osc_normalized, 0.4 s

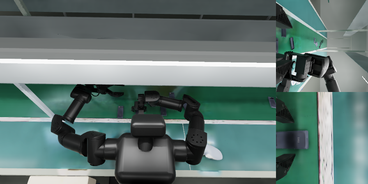R 418 24 40, 21 1 -98, -1 100 1, 71. L 456 140 301, 1 -99 -12, -100 0 0, 72. Camera -181 43 1219, 56 -1 -83, 1 -100 1

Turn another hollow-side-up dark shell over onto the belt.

[0.100, -0.576, 0.072, 0.005, -0.045, 0.107, -0.33, 0.000, 0.000, 0.000, 0.000, 0.000, 0.000, -0.34]
